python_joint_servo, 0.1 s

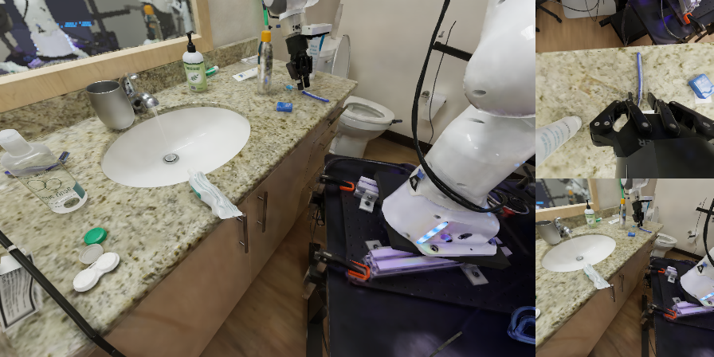R joints -52 36 -5 -95 -6 108 -25, 294 -494 28, -34 24 -91, 51 86 4, 36. Camera 301 339 355, 9 -70 -71, -98 -17 5
arm.servo_j([-0.904, 0.631, -0.080, -1.651, -0.106, 1.885, -0.428])
arm.gripper.move(0.036)

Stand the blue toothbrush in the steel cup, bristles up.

arm.servo_j([-0.901, 0.648, -0.078, -1.654, -0.105, 1.888, -0.428])
